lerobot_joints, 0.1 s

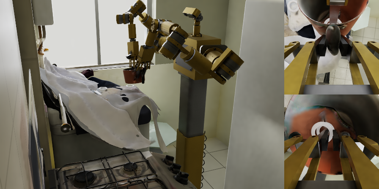R joints 38 90 -27 -60 139 79 55, 351 -73 311, 1 21 -98, 18 -96 -21, 9. L joints -38 80 7 -91 -121 66 -14, 341 1 334, 8 -44 -90, -99 -17 0, 25. Camera 936 1678 854, -32 -88 -34, -94 34 0
{"right_j1.pos": 38.0, "right_j2.pos": 89.6, "right_j3.pos": -27.4, "right_j4.pos": -59.9, "right_j5.pos": 139.3, "right_j6.pos": 79.4, "right_j7.pos": 54.8, "right_grip.pos": 10, "left_j1.pos": -38.0, "left_j2.pos": 79.6, "left_j3.pos": 7.4, "left_j4.pos": -90.6, "left_j5.pos": -121.0, "left_j6.pos": 65.6, "left_j7.pos": -14.2, "left_grip.pos": 28}

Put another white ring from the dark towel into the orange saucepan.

{"right_j1.pos": 37.7, "right_j2.pos": 89.1, "right_j3.pos": -27.3, "right_j4.pos": -60.9, "right_j5.pos": 139.0, "right_j6.pos": 78.5, "right_j7.pos": 55.1, "right_grip.pos": 0, "left_j1.pos": -38.0, "left_j2.pos": 79.6, "left_j3.pos": 7.4, "left_j4.pos": -90.6, "left_j5.pos": -121.0, "left_j6.pos": 65.6, "left_j7.pos": -14.2, "left_grip.pos": 0}
